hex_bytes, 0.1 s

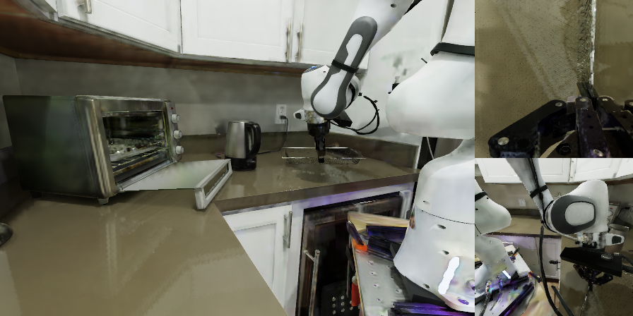R 329 206 877, 25 93 25, -16 30 -94, 4. Camera 264, 0 23 97, 100 -1 0

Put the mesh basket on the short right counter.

7F481282C800800800FF2
